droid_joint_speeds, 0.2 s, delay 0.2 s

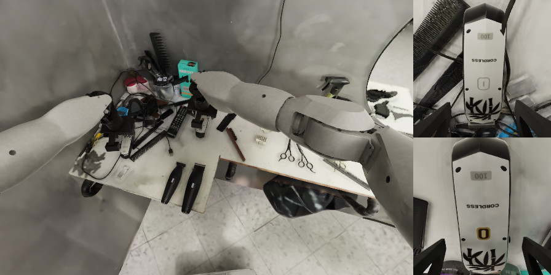R joints -67 -9 88 47 37 27 65, 742 17 49, 16 -5 -99, 30 95 0, 76. L joints 61 51 -82 -76 -61 -53 40, 666 339 57, 15 -2 -99, 2 100 -1, 64. Torso joints -39. Base. Head -5 56. Camera 166 55 726, 56 -5 -83, -9 -100 0

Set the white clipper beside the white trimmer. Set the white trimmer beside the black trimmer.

[0.02, 0.04, 0.01, -0.10, 0.04, 0.01, -0.07, 0.18, -0.01, -0.05, 0.01, 0.04, -0.06, 0.04, -0.08, 0.32, 0.000, 0.000, 0.000, 0.00, 0.00, 0.00]
